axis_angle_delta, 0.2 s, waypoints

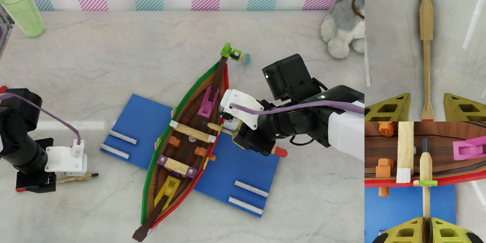R 297 -100 105, 20 48 -85, 92 -39 0, 6. L 223 314 43, -2 0 -100, -99 -16 2, 30. Camera 12 2 714, 46 3 -89, 1 -100 -2

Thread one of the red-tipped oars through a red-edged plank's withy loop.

right position: 0.4 0.7 0.0; rotation: 0.03 -0.48 -0.88 0.3; gripper: 0.0
left position: 0.0 0.0 0.0; gripper: 3.0
